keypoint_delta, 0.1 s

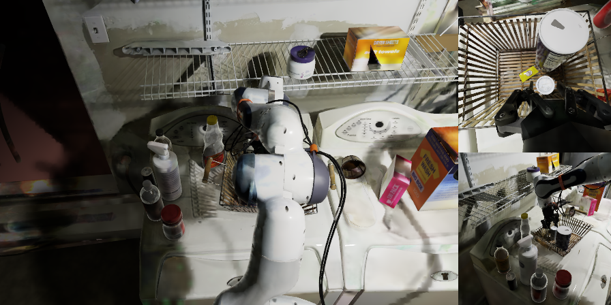R 120 1030 815, -8 90 -43, -98 0 18, 64. Camera 1102, 0 76 66, 100 -1 0

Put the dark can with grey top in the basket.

R500493498498501499498500500
